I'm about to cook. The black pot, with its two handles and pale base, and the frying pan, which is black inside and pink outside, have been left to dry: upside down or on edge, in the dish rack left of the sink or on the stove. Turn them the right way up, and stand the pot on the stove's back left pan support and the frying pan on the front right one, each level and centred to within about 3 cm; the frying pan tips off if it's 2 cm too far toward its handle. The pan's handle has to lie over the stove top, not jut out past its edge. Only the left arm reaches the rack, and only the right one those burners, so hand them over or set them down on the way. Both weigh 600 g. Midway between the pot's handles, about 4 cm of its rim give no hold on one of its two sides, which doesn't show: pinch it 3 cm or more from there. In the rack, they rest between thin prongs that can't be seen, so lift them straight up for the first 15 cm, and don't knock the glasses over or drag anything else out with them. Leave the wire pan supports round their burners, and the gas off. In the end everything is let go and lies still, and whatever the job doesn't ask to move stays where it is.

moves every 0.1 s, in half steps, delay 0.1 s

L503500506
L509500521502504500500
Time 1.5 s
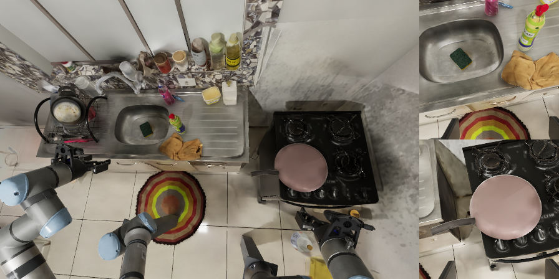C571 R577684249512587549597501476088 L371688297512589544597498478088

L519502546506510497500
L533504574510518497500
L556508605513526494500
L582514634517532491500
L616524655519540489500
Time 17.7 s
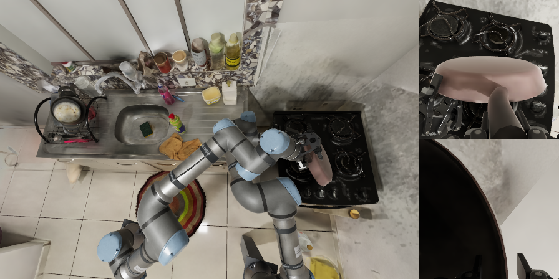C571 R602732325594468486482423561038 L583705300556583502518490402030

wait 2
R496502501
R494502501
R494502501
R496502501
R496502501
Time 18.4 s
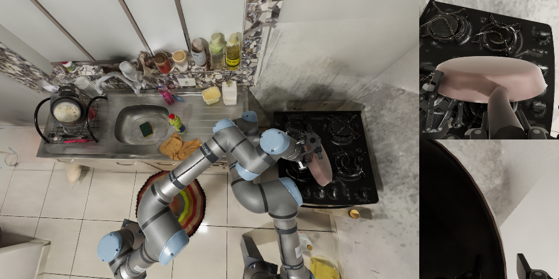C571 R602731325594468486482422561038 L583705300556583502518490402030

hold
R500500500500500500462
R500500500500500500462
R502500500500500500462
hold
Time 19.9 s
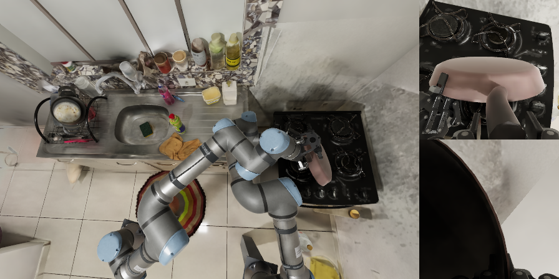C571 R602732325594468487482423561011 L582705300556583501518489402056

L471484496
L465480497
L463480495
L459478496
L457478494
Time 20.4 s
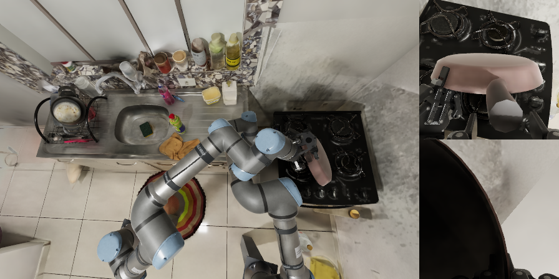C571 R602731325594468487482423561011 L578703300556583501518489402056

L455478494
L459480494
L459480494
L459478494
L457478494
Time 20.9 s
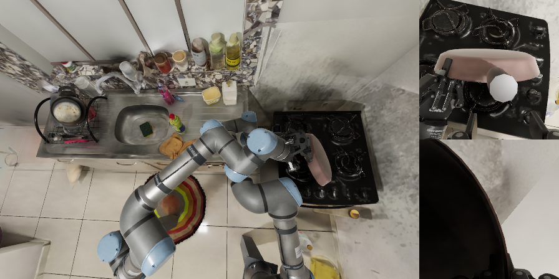C571 R602731325594468486482423561011 L571700299556583501518489402056

L455478494
L455478494
L455478494
L455478494
L457480496
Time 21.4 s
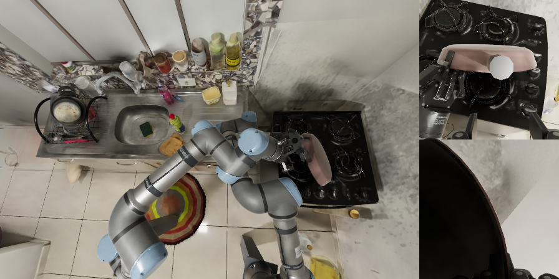C571 R602731325594468486482423561011 L565697298556583501518489402056

L457480496
L457482496500498500500
L455482496
L453482497
L453484497500496498500
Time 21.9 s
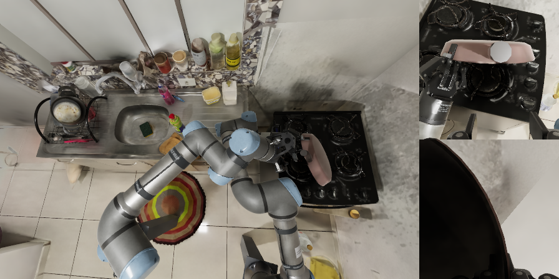C571 R602731325594468486482423561011 L558694297556583502519489402056

L453484497
L453484497
L453484497500496498500
L451484497498496500500
L451484497
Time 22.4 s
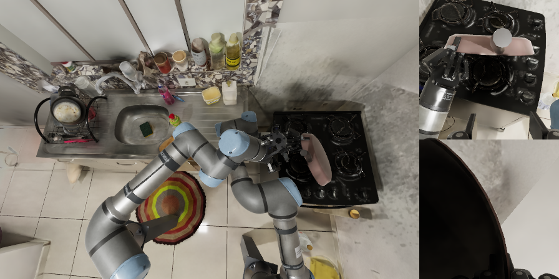C571 R602731325594468486482423561011 L551692297557582502520489403056

L451484499498494500500
L451486497498494500500
L451486497498494498500
L451488497498494498500
L451486499498494498500
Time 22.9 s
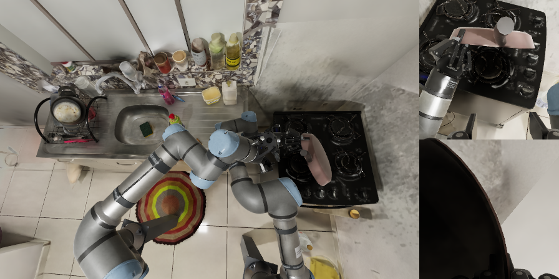C571 R602731325594468486482423561011 L544690296556583503523487404056

L451486499498494498500
L462490500
L462490500
L462490500498494500500
L458490500
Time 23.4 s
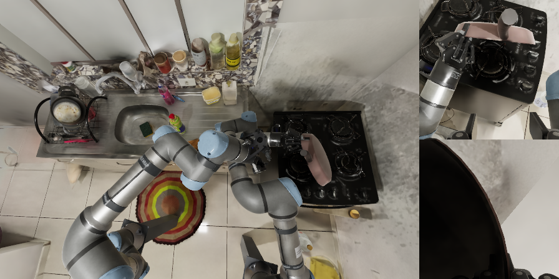C571 R602731325594468486482423561011 L538688296557582503525486404056

L456488500498494500500
L452488501498494498500
L452488501498494498500
L452488501498494498500
L452488501498494498500
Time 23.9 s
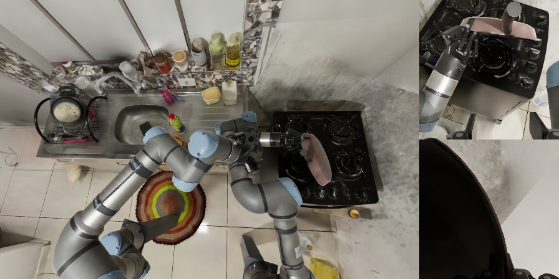C571 R602731325594468486482423561011 L531687296557582504528485405056

L452488503498494498500
L450488503498494498500
L450488503498494500500
L450488501498494500500
L450488501498494500500
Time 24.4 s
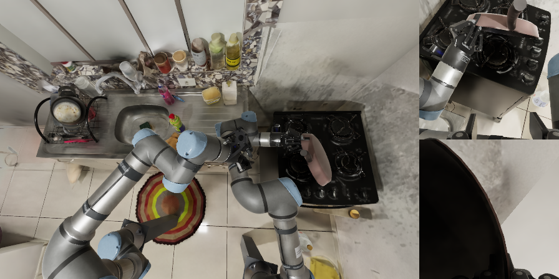C571 R602731325594468486482423561011 L524685296557582505531484406056

L450488501498494500500
L450490501498494498500
L452490503498494498500
L462492502
L462492502
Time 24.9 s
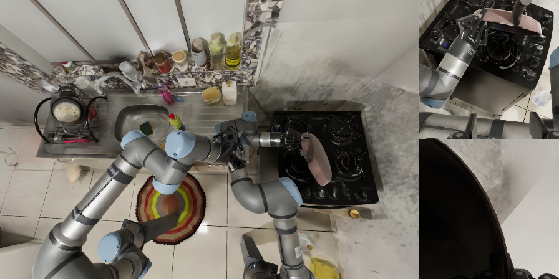C571 R602731325594468486482423561011 L516683297557582506534482408056

L462492502498496500500
L458492502
L456490502498494500500
L456492502498494500500
L458492502498494498500
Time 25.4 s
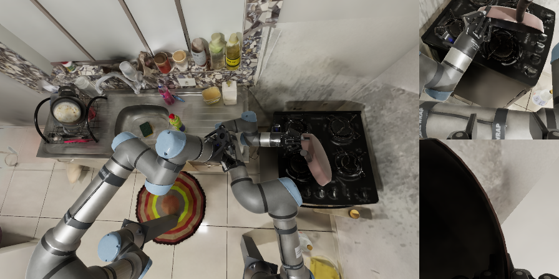C571 R602731325594468486482423561011 L510682297557582506536482409056

L460492502
L464492501
L466494501498496500500
L474496502
L476496501
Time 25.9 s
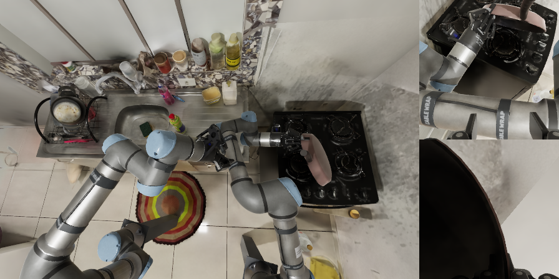C571 R602731325594468486482423561011 L505680297557582507538481410056

L478496501
L480496501
L480498501500498500500
L482498501
L484498500
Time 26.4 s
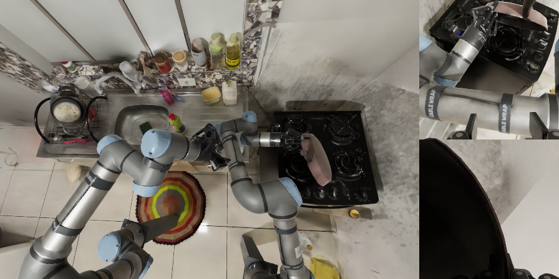C571 R602731325594468486482423561011 L502680297557582507539480410056

L484498500500498498500
L486498500
L486498502
L488498502
L490498501500498500500
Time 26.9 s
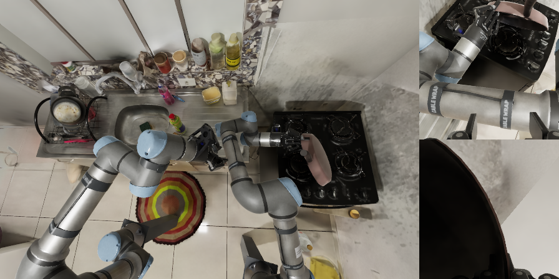C571 R602731325594468486482423561011 L500680298558581507540480410056

L490498501
L492500501
L490500501
L490500501
L490500501
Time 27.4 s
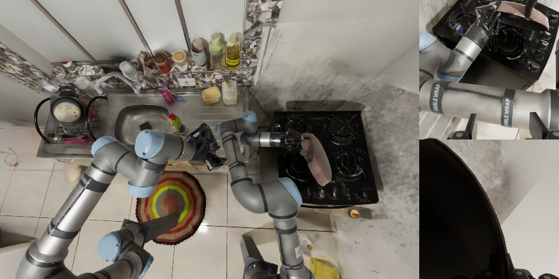C571 R602731325594468486482423561011 L499679298558581507540480411056

L490500499
L490500499500498500500
L490500499
L492500501
L494500501
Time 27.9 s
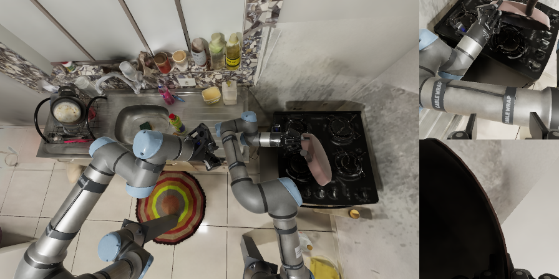C571 R602731325594468486482423561011 L497679298557581508541480411056

hold
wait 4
L491500509498498500500
L466500533498496502500
L425502568497490505500
L374502607495484507500
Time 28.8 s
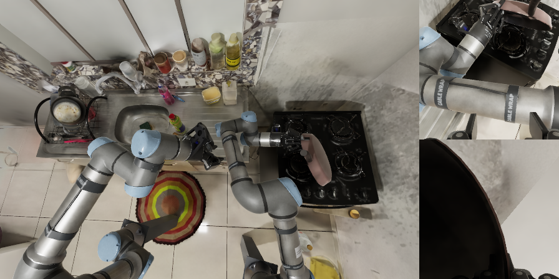C571 R602731325594468486482423561011 L494679300557582508542479412056

L319504642491478509500
L261502664489472510500
L301502632491478507500
L261500634489474506500
L322498593491480505500
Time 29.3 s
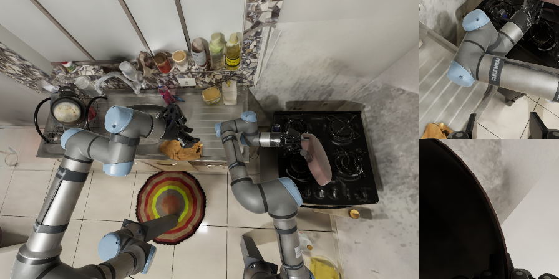C571 R602731325594468486482423561011 L466680321552585511553477418056

L272496598488476504500
L223494595486470502500
L266494574488474502500
L222490565486470498500
L294492540490478497500
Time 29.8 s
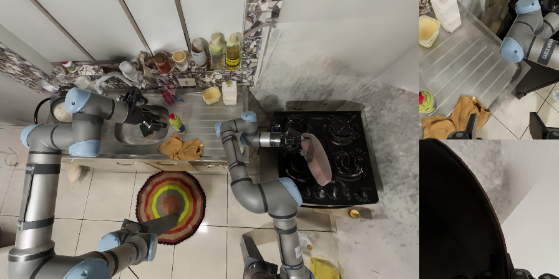C571 R602731325594468486482423561011 L431680335549586512564473428056

L254488530487472496500
L221484512487468494500
L270484505489474494500
L248480488491470491500
L243478469490468489500
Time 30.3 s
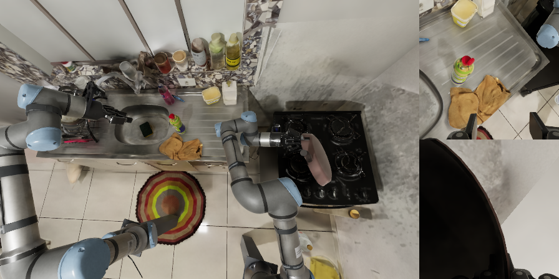C571 R602731325594468486482423561011 L394678339550586514573467440056

L298480471493474491500
L294478457494474489500
L306476447496474486500
L316476442496474486500
L338478443498476488500
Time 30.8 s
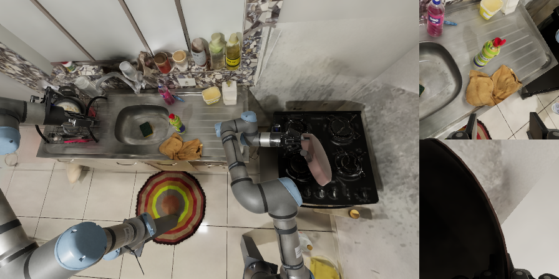C571 R602731325594468486482423561011 L361675333552583518579461453056

L378482451499482490500
L420488467499488494500
L455492480499492496500
L476494489
L489496496
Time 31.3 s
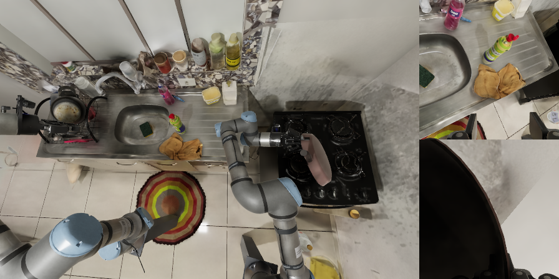C571 R602731325594468486482423561011 L347673327554581522581457459056

L495496497
hold
hold
hold
R500494500 L502500500500502500470
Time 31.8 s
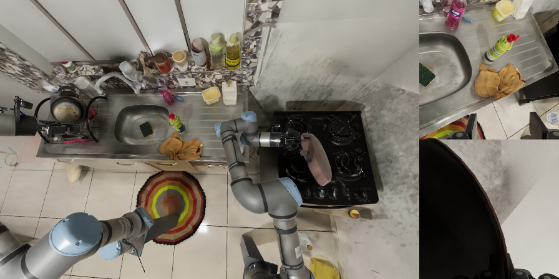C571 R602731325594468486482423561011 L346672327554581522581457460056

R500488500 L502500502500502500470
R500476500 L500502502500502500470
R500466500502500502490
R502460500 L500504502500500500482
R502454500
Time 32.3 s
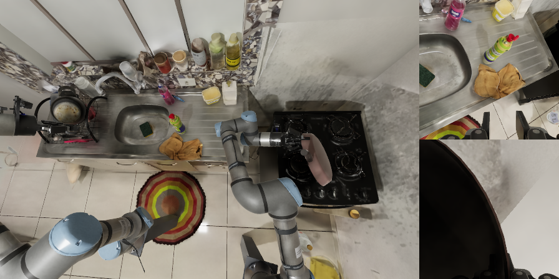C571 R602729325594468486482423561011 L346672327554581522581457459025

R500450500504500501490
R500448500505500503490
R500446500505500503490
R500454500
R502454498507498503490
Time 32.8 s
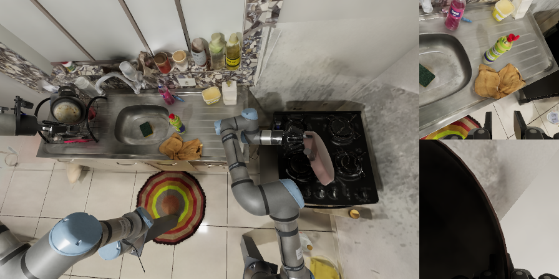C571 R602722325594469486483422560011 L346673327554581522581457459025

R501454496509498505490
R503452493511498504490
R503450492511498506490
R503452492511498506490
R506454487513500506490
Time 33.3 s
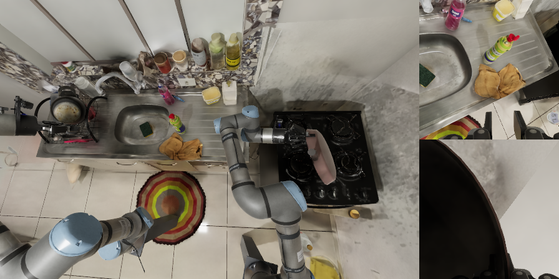C571 R602716325595472485485419556011 L346673327554581522581457459025

R508454483515500508490
R511456478517500508490
R513456476519500507490
R511462476517500508490
R514464474521502507490
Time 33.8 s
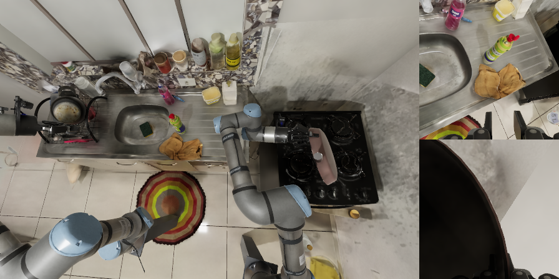C571 R603710322596477484488414549011 L346673327554581522581457459025

R516466471524502509490
R518466469527504508490
R519466467529504508490
R516470471525504506490
R516470469527504506490
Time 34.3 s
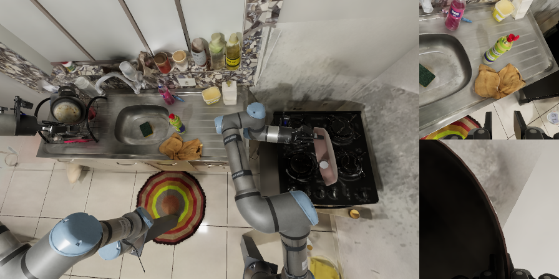C571 R606705318597483480492408538011 L346673327554581522581457459025

R516470469527506506490
R517470467531506506490
R519468465533506505490
R521468463533508505490
R521468463535510503490
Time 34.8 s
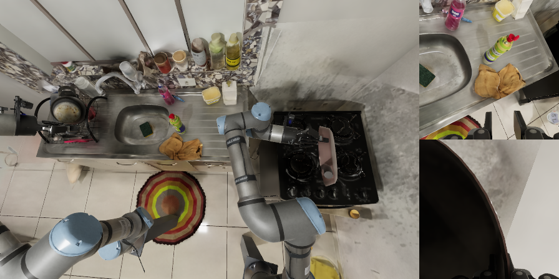C571 R608701314596489475496403524011 L346673327554581522581457459025

R521468461535510503490
R519470465535510503490
R519470465535512503490
R519470465535512501490
R521468463535514501490
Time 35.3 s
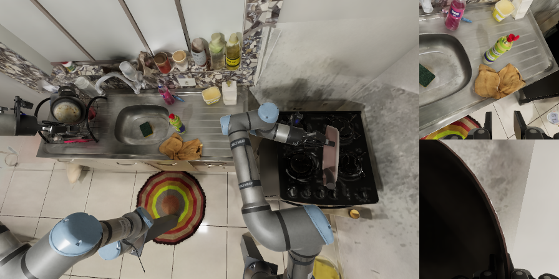C571 R610696309595496469498400507011 L346673327554581522581457459025

R519470465533514501490
R521468465533514501490
R521468465533516501490
R521466465535516501490
R519468467533516501490
